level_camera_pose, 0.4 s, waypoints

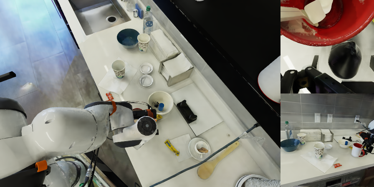R 21 900 202, -1 99 14, 100 1 4, 84. Camera 927, 0 89 45, 100 0 0
R505725300499599514600501504084

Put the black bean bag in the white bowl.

R506725300499599514600500504084
